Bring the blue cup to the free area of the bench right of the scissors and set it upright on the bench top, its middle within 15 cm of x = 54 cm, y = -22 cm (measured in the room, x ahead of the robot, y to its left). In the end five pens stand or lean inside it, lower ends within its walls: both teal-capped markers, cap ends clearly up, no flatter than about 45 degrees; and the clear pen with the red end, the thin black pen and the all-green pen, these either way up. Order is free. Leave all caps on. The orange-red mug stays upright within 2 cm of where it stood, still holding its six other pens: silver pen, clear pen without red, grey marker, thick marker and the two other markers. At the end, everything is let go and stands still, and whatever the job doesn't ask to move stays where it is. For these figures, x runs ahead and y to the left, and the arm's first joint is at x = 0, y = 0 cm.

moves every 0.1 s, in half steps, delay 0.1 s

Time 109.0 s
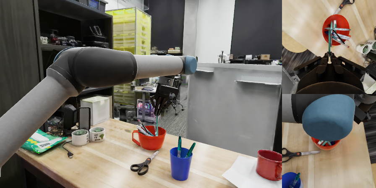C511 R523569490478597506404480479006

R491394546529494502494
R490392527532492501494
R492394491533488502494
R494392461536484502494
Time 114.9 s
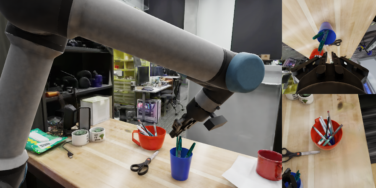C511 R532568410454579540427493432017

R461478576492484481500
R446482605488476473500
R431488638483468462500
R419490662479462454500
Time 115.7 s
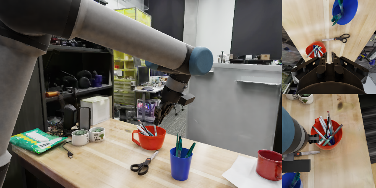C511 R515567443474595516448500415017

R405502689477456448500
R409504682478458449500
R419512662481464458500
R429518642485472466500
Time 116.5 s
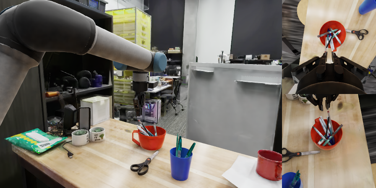C511 R498571475500600500470500405017

R488516529
R494508518
R497504510
R500502507
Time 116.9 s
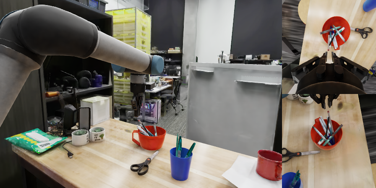C511 R497573478500600500470500405017

hold
hold
hold
hold
hold
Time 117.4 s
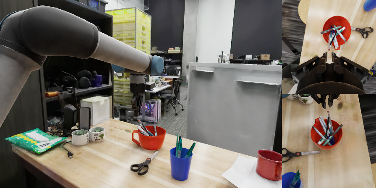C511 R497573478500600500470500404017

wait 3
R501504498
R501508498
R506518499
R508530499500502500500
R511538498
R515544496
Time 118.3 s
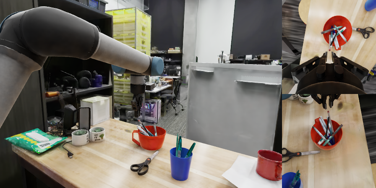C511 R498575479500600500470501405017

R516544495
R516540495
R515534494
R512526494
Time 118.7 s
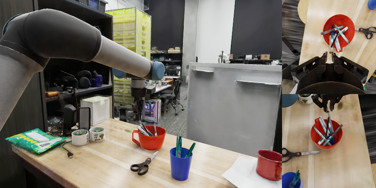C511 R499579479500600501470501405017

R508518493500502500483
R506514495500502500483
R505510494500502500483
R505508494
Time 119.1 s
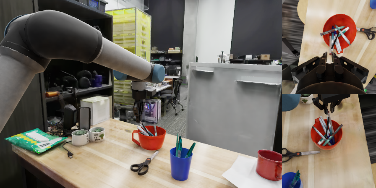C511 R499581479501600501470501405007

R505506494499502502493
R504504495499502502493
R504502495499502502493
hold
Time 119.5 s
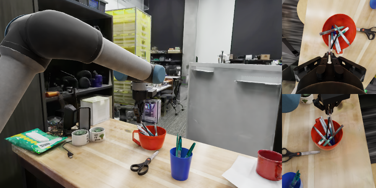C511 R500581478500600501469501405007

hold
hold
R493492502
R489486504
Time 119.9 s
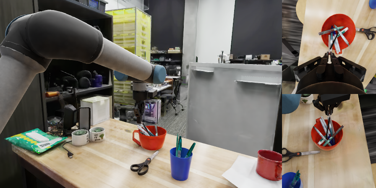C511 R500582478500600500468500405007

R478464509500498503493
R465444514502498504493
R454418518504498508493
R447394520506500509493
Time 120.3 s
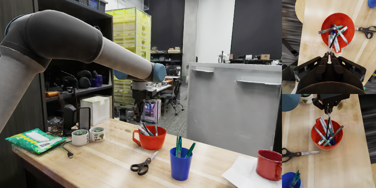C511 R497577478497600500468499405007

R456372515509500514493
R467356508510502520493
R488346489512502527493
R508342473514504531493
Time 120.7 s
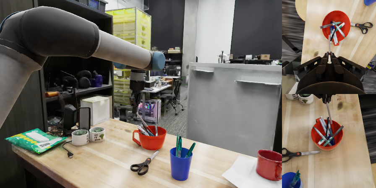C511 R493563479489599503468499405007

R532354441514506531493
R546366415516508529493
R561390378515510526493
R571410348515512524493
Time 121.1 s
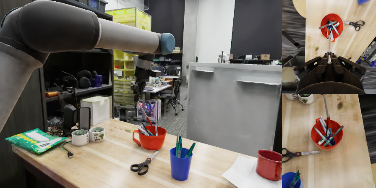C511 R497550472477597508465499406007

R578426326513512522493
R582438311512514521493
R584444305513514520493
R585448301511514518493
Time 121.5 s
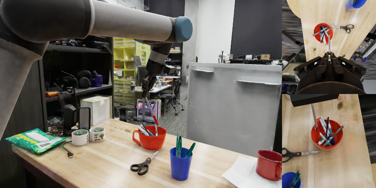C511 R508542451468594514460499409007

R585450301511514518493
R585452301511514518493
R577456318511512516493
R569460334509510514493
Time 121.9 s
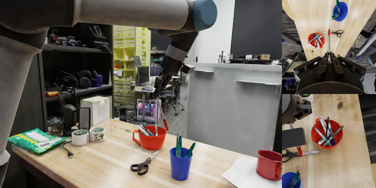C511 R520537424461590520454500411007

R553466370507508510493
R539472402507506508493
R522478437505504504493
R513484462
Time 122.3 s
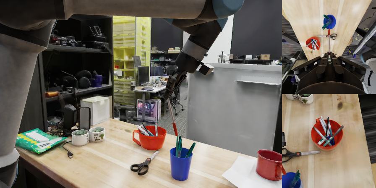C511 R525535412457587523451499413007

R506486482
R502488491
R500490497
R498490499
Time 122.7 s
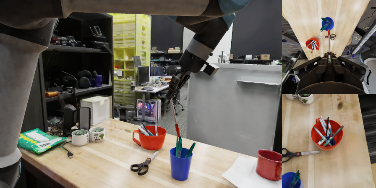C511 R526534409457587524450500413007

R497490500
R497492500
R499496502
hold
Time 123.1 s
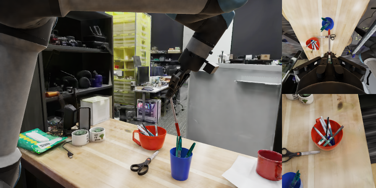C511 R526533409458587525451500413007

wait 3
R501504498502500504493
R501506498502500507493
R505516494505500514493
R508524489509502522493
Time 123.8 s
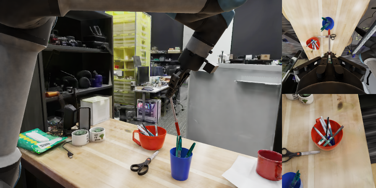C511 R525533409457586525451501413007

R515552484510502523493
R520576483510502523493
R524612481507502518493
R530640480503502512493
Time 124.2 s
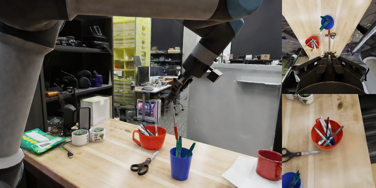C511 R528540407449581529450500413007

R530648480501502508493
R529648482
R525630484
R521614486
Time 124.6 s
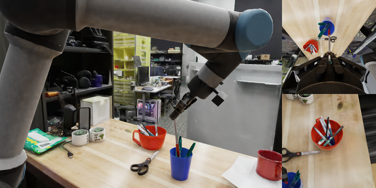C511 R531557406448580530450500414007

R514590488
R511570488
R506550492499500502514
R505534494499500502508
